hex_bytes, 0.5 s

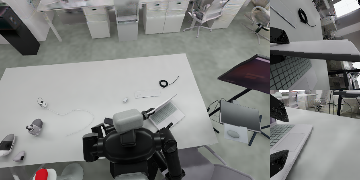R 319 1333 331, 62 54 57, -40 84 -36, 69. L 172 1322 488, 78 29 55, 48 29 -83, 5. Camera 1415, -1 88 48, 100 2 0

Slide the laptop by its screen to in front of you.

80080080080080080041978A75A73E73982E82CFFF
